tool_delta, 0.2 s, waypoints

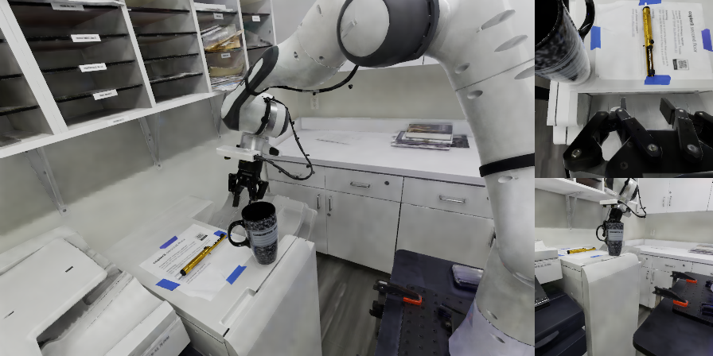R -131 434 682, -29 87 -39, -83 -3 56, 55. Camera 518, -6 45 89, 99 12 0

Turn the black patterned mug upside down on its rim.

R469464481498542503532
